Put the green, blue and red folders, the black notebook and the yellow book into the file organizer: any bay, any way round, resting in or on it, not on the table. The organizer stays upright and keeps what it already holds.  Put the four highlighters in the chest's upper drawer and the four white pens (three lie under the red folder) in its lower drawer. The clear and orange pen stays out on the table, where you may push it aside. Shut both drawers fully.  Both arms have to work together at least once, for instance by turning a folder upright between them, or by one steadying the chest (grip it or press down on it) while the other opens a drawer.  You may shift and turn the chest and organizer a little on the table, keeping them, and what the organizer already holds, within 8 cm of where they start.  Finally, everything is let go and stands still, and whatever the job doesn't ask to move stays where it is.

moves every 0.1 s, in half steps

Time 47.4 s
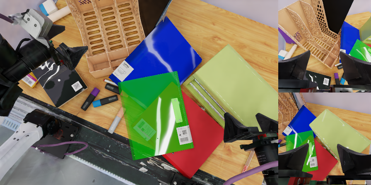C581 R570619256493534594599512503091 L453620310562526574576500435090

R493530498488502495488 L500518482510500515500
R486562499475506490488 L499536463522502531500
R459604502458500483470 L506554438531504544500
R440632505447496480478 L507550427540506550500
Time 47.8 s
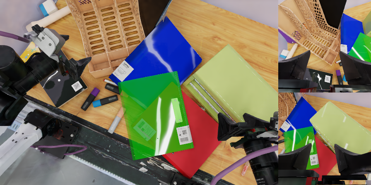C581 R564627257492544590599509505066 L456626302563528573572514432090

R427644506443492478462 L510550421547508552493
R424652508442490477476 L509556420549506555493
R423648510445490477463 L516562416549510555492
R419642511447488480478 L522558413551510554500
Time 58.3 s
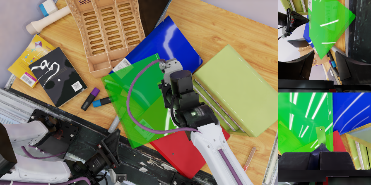C581 R526668277480584551594502533000 L482670237572540558469592475064

R514548482493506493500 L497492500
R512536484496506493500 L499492501
R512532484495506494500 L499492501
R512532484495506494500 L498492504
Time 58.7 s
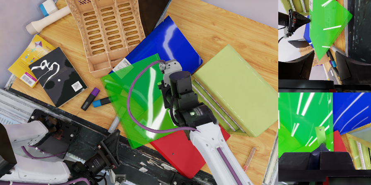C581 R526669277481584551595502533000 L481670237572540557468592476064

R512532484495506494500 L500492503
R511532482495506494500 L500494503
R512532484495506494500 L501494501
R512532484495504494500 L501496501
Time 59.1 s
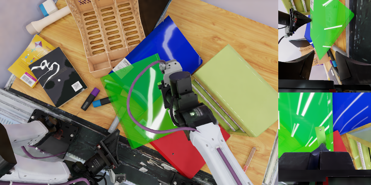C581 R526669277481584551595502532000 L481670237572538558469592478064

R512532484495504494500
R512532484495504494500
R511532482493504493500
R511532482493504493500
R512532484493504493500
R512532484495504494500
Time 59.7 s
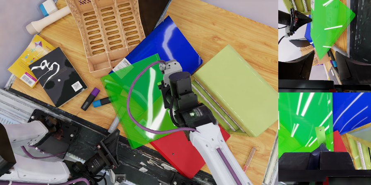C581 R526669277481584552595502532000 L481669238572538558469592477064

R512532484495504494500
R512532484495504494500
R511532482493504493500 L514516501496498496500
R511532482493504493500 L528530502493498493500
R512532484493504493500 L535542509495498494500
R512532484493504495500 L531552523501498501500
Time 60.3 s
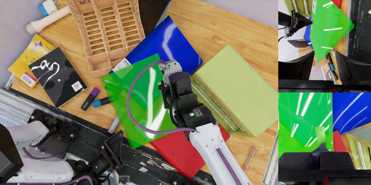C581 R526669277481584552595501532000 L486671237573536558475593474064

R512532484493504495500 L529546533505500506500
R511532482493504495500 L532536536504504507500
R511532482493504495500 L539518538504504504500
R511532482493504495500 L545506538507506502500
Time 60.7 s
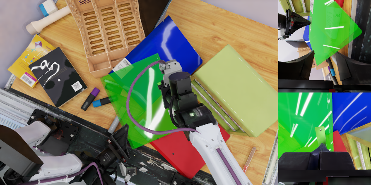C581 R526669277482583552595501531000 L490674242572535560474594476064

R511532482493504495500 L543478534520504493500
R510532481490502495500 L541452528531504483500
R509534474488502495500 L530436524538504480484
R508536466483500496500 L522420528542500476484
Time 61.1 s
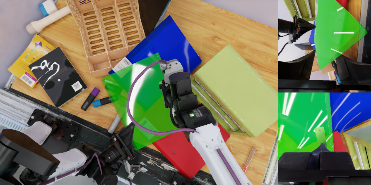C581 R527669278485582555595498530000 L495672245576526560474596491056

R505508466486496496500 L512436535535496479477
R503484468486492496500 L504456534526494485487
R527476443499478493500 L497472527515494487460
R554468420512466492500 L495482518508496491461
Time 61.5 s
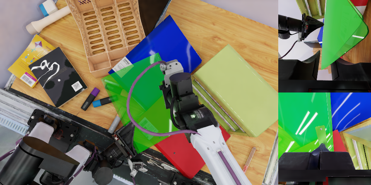C581 R528667275484583554594497533000 L497666248576513564480598504018

R588476392523464496500 L495490512503498495472
R610484386528468499500 L495498512499498496494
R619494405529484506500 L492508512499500501500
R616496426529494514500 L491516514501500507500
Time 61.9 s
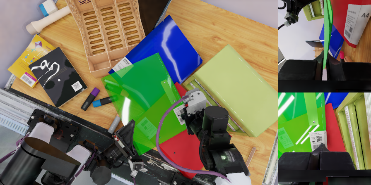C581 R547667256480577560592495538000 L497664248576511564481598506005

R606492451526506517500 L486490515502500509500
R595492466522510518500 L485464516500498508496
R569492478516510515500 L472414522488498492496
R555494483513508512500 L462376529475496474496
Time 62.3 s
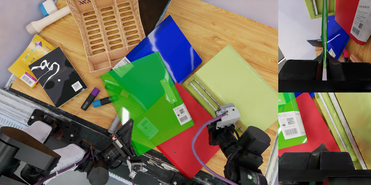C581 R565668250483571568597500525000 L495655249576510564485599502005

R527494492509502508500 L453356534468498461496
R510492496507498502500 L451356533466498458496
R496492501506494500500 L457376527471500464496
R494492502506494500500 L466392522475500469496
